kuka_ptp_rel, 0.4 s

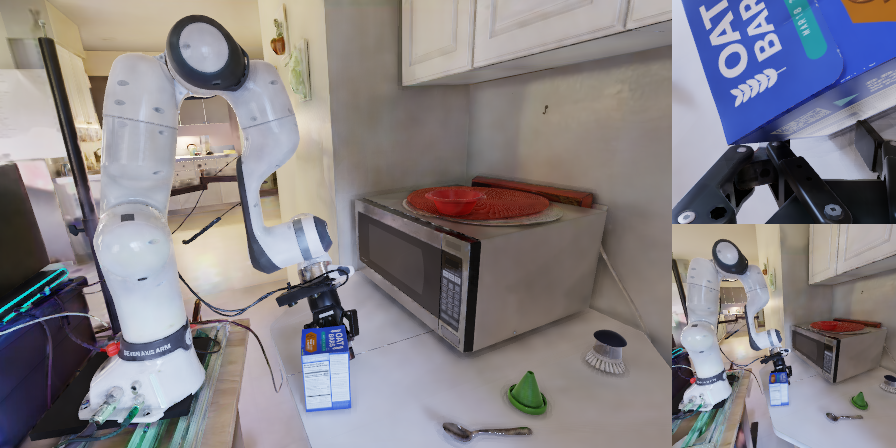R joints 22 14 -7 -153 -74 144 32, 365 7 49, 16 -56 -81, -78 43 -45, 53. Camera 279 -616 551, 14 95 -28, 99 -16 -5

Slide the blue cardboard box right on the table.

PTP_REL {A1 0.68, A2 -1.33, A3 1.30, A4 -0.34, A5 2.67, A6 -1.21, A7 -1.22}
GRIP(52.2)
